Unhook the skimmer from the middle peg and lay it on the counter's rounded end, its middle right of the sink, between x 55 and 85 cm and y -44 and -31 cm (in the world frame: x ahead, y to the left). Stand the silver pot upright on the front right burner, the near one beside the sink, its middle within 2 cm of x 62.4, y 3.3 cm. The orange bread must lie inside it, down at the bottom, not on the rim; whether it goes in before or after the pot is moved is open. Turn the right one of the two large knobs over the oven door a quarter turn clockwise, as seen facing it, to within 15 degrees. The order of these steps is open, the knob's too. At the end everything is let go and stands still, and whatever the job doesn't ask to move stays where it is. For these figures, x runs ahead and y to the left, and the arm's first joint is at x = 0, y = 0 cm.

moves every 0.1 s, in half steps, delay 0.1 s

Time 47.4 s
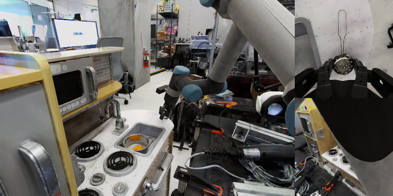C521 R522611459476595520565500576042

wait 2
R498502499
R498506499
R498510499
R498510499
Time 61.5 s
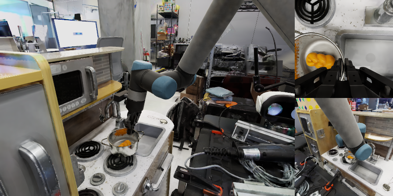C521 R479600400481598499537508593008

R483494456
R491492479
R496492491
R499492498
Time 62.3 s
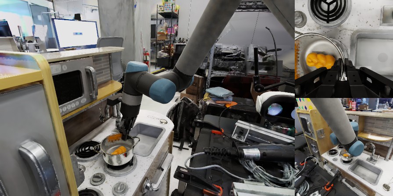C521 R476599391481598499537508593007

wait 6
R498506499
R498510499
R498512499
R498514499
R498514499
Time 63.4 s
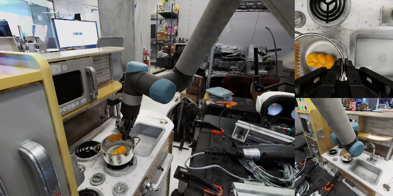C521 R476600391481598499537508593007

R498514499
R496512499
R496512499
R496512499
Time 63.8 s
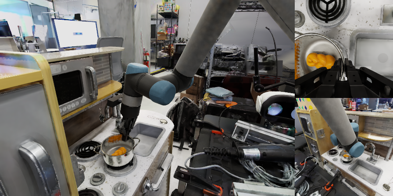C521 R476601392481598499537508593007

R496512499
R496512499
R497512497
R497512497
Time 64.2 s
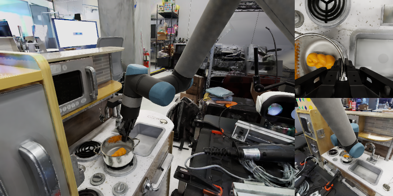C521 R476602392481598499537508593007

R497512497
R499512498
R499510498
R499510498
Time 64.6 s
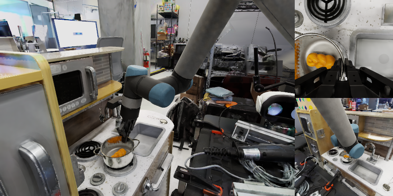C521 R476603392481598499537508593007

R499508498
R499508498
R499506498
R499506498
R499506498
R499506498
R499506496
R499506496
R501504496
R501504496499500498518
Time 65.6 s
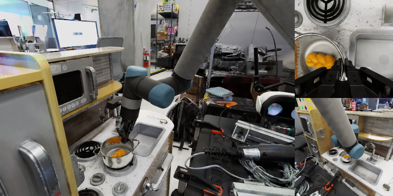C521 R475604392480598500537508593007

R501504496499500498518
R501502496498500499518
R501502496500500500518
R512462487500500500520
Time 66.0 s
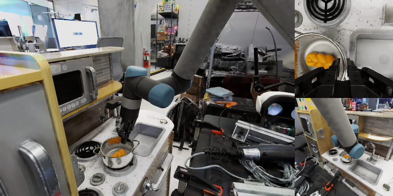C521 R475604392481598499537508593020

R523420475501500498509
R547396449501502496509
R568382425504504495509
R560406433504504495500
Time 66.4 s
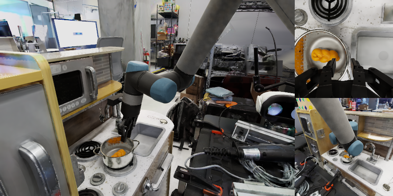C521 R478597389482598499537508593033

R545434450
R527460470
R512478485
R506486493
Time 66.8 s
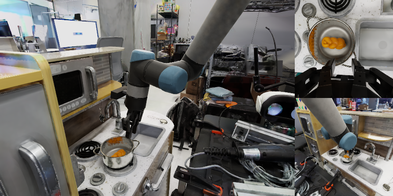C521 R484589382484599500538506592034

R502492499
R500496500
hold
R497502503
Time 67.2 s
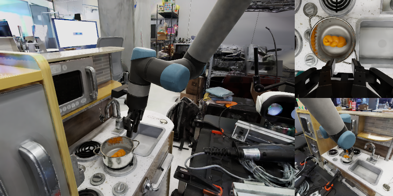C521 R485587381484599501539506592034

R497502503
R497504503
R497504503
R499504502
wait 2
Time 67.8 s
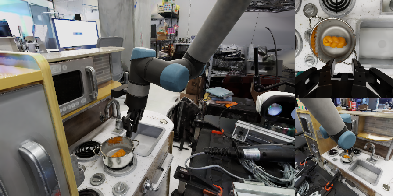C521 R484587381484599501539506592034

hold
R505514481
R523548432501502496500
R548586368502506492500
R579614316503508488500
R600618295506510487500
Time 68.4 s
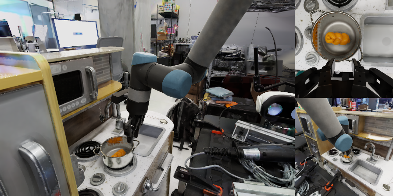C521 R487592375485599501539505592034

R586590337505508489500
R575566371505506491500
R551540419504504495500
R532522451
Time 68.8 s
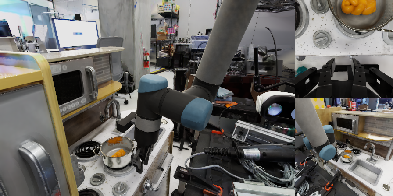C521 R496604354489599504543501590034

R520512472
R512506485
R508504492
R505502495
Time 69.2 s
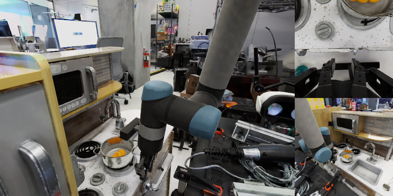C521 R499606350490599505543500590034

R503500497
R503500497
hold
hold
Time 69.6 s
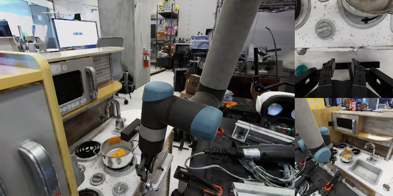C521 R500606350490599505543500590034

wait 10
R498512501497500497500
R496524501493500494500
R496530501491500494500
R496538499490500491500
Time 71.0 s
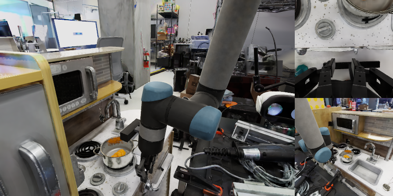C521 R499607350491600504543501590034

R499544498488498491500
R499548498489498489500
R499550498489498489500
R499552498489500489500
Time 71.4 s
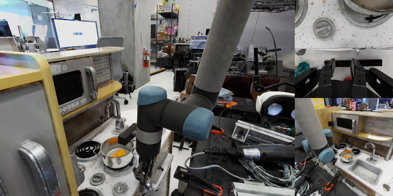C521 R499611350495600499543503590034

R499554498487500488500
R499554496487500488500
R501552496486500490500
R501554498490500491500
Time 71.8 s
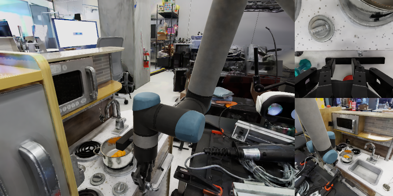C521 R498617350499600495543505590034

R502552499492500492500
R504552501495500495500
R504542499497500495500
R507536504499500496500
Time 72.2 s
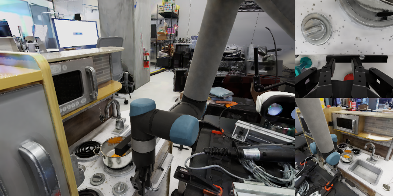C521 R498622350502600491543507590034

R510532509504500495500
R509526511
R510522515505500495500
R512516518507500496500
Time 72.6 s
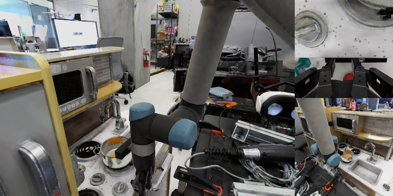C521 R498626351503600492543506590034

R513514520508500494500
R512510516507500496500
R512510516507500496500
R510510515507500496500
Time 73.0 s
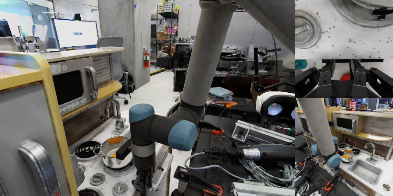C521 R499627353505600495543502590034

R510508515507500496500
R511508513507500496500
R509508511505500495500
R509508511505500497500
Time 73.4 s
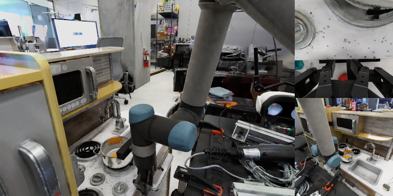C521 R500627355506600498543499590034

R508510508
R508510508505500497500
R508510508
R508510508
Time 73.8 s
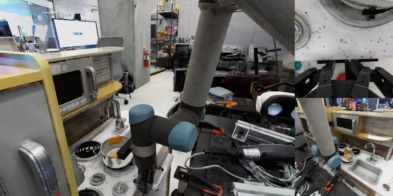C521 R501627356507600500543497590034

R509508506503500497500
R507508506
R507508506503500497500
R507508506
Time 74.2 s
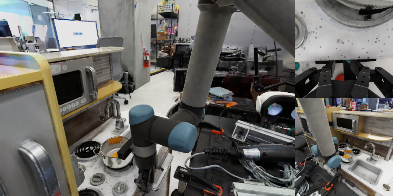C521 R501628357508600502543495590034

R507510506503500497500
R507510504
R507510504503500497500
R507510504
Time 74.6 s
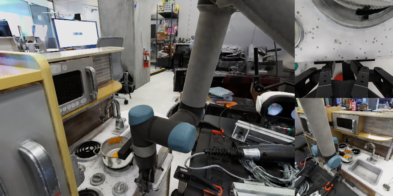C521 R502628358509600503543494590034

R507510504503502497500
R507510504
R508508502
R506508502
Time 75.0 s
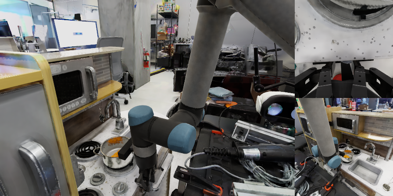C521 R502628359510599504543492590034

R504506499
R504506499
R504506499
R504506499
R504506499
R502506499
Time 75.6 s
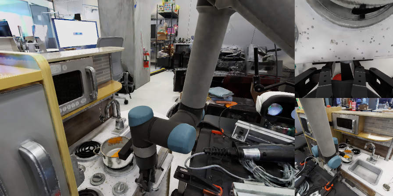C521 R502629359510599504543492590034

R502504499
hold
hold
hold
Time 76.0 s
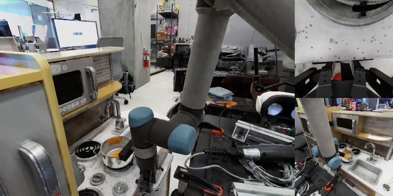C521 R503629359511599504543492590034

R500468500
R500440500
R509400513502498509540
R520370526503498518540
R534352542506498531540
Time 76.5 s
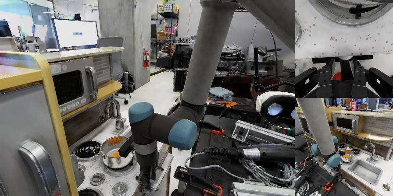C521 R503624359510599504543492590034

R547342556506498539540
R556340567508498546540
R545376554506498537524
R549376557508498539511
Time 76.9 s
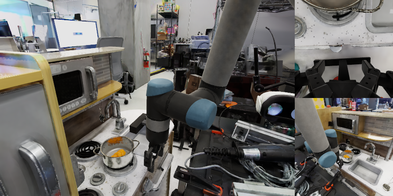C521 R508606365496600506544496590074

R535412539505498528511
R524436527505498520500
R512462516503498511500
R506478508503498505500
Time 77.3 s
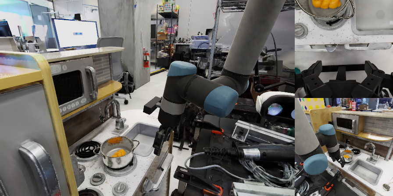C521 R513595371483598508544500590085

R503488503
R501492502
R500494500
R498496499
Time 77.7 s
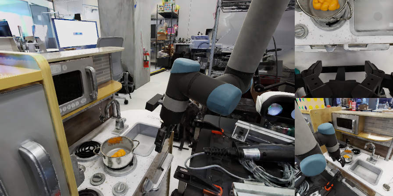C521 R513593371482598509543500590085

hold
hold
hold
hold
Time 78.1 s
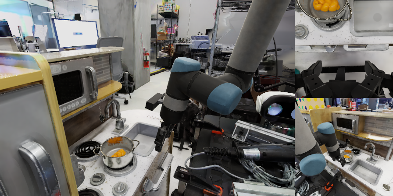C521 R513593372481598510543499590085

hold
hold
hold
hold
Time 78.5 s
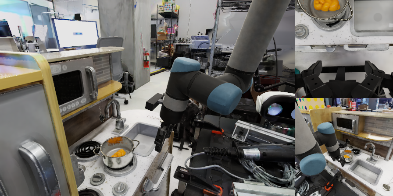C521 R513593371481598509543499590085

hold
hold
hold
hold
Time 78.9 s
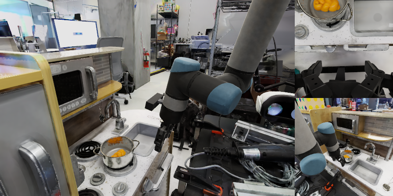C521 R513593371481598509543499590085

hold
hold
hold
hold
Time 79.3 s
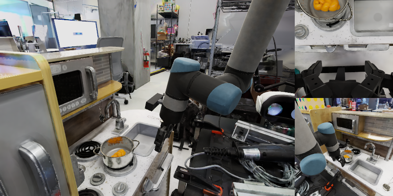C521 R513593371481598509543500590085

done
